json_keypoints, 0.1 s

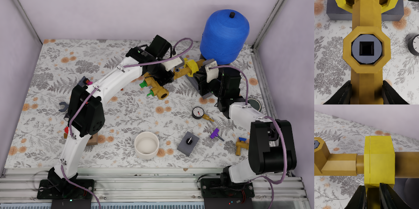R 421 -201 176, 79 49 -36, 53 -85 0, 15. L 413 -86 164, 26 -50 -83, -87 -50 3, 28. Camera -161 4 956, 49 -4 -87, -1 -100 4
{"right": {"points": [326.2, -260.5, 219.3, 412.1, -186.8, 175.9, 430.3, -216.2, 175.8]}, "left": {"points": [381.8, -25.8, 263.5, 392.3, -97.7, 165.1, 434.0, -73.9, 163.8]}}

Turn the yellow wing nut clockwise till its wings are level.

{"right": {"points": [318.4, -265.9, 234.6, 403.7, -193.1, 188.3, 421.8, -222.9, 188.0]}, "left": {"points": [383.4, -24.8, 264.4, 406.7, -89.7, 165.6, 424.0, -79.6, 165.1]}}
